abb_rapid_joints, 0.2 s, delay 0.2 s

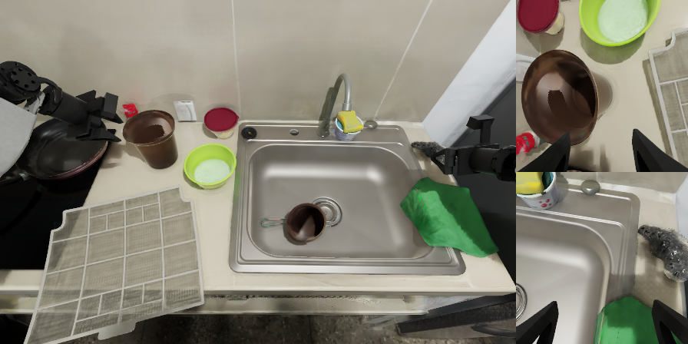R joints -28 -82 49 104 -86 -26 -12, 601 -462 177, 71 11 -70, 16 -99 0, 74. L joints 23 56 -11 -94 -10 8 82, 612 408 252, 31 -41 -86, -94 -2 -33, 48. Torso joints -96. Base. Head 0 54. Camera 160 60 712, 58 -1 -81, 0 -100 1
T_ROB_R: MoveAbsJ [-28.3,-82.0,49.0,103.8,-86.5,-25.7,-12.3], vmax, fine, tool0;
T_ROB_R: g_MoveTo 73.7;
T_ROB_L: MoveAbsJ [22.5,55.5,-10.6,-93.6,-10.3,7.8,82.4], vmax, fine, tool0;
T_ROB_L: g_MoveTo 48.0;
Set_torso [-96.2];
Set_base [0.0,0.0,0.0];
Set_head [0.0,54.1];

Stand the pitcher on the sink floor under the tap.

T_ROB_R: g_MoveTo 74.6;
T_ROB_L: MoveAbsJ [25.9,55.8,-15.2,-87.4,-8.3,4.0,81.4], vmax, fine, tool0;
T_ROB_L: g_MoveTo 45.5;
Set_head [0.0,54.0];
